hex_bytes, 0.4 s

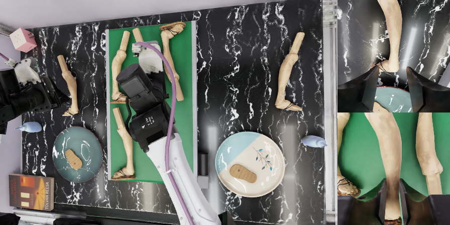R -174 601 81, -24 78 57, 97 21 12, 20. L -507 610 38, -7 93 35, 98 0 19, 47. Camera 705, -20 98 -1, 98 20 0

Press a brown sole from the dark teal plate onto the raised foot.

7EE7FB8157FA7F17EEFFF7FB8067FD80080080078D
